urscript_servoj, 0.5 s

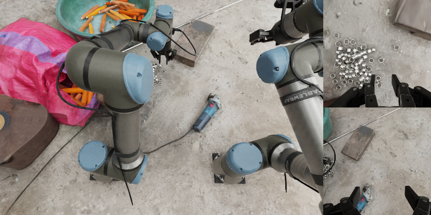R joints -73 -54 -111 -77 83 15, 376 -349 433, 50 1 -87, 0 -100 -1, 88. L joints -103 -111 -96 -64 91 -6, 551 25 115, 0 0 -100, -14 -99 0, 36. Camera -176 16 977, 45 1 -89, 2 -100 -1
servoj([-1.2710, -0.9394, -1.9339, -1.3511, 1.4528, 0.2660]) # right
rq_move(0) # right
servoj([-1.7979, -1.9459, -1.6824, -1.1085, 1.5872, -0.0985]) # left
rq_move(150) # left

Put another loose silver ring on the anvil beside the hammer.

servoj([-1.8687, -2.1678, -1.5384, -1.0306, 1.5867, -0.1277]) # left
rq_move(151) # left
